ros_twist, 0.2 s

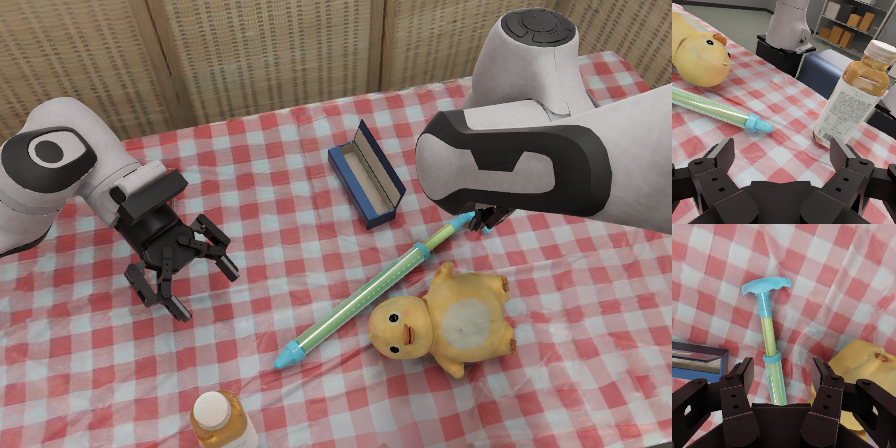R 521 -243 150, 2 2 -100, -94 -35 -3, 52. L 482 128 106, -76 -49 -42, -62 74 26, 85. Camera 117 31 867, 50 -11 -86, -22 -98 0

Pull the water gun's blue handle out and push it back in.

right_twist: {linear: {x: 0.074, y: -0.047, z: -0.064}, angular: {x: 0.00, y: 0.01, z: 0.20}}
right_gripper: {position: 0.051}
left_twist: {linear: {x: 0.042, y: -0.055, z: 0.011}, angular: {x: 0.46, y: -0.21, z: 0.47}}
left_gripper: {position: 0.085}
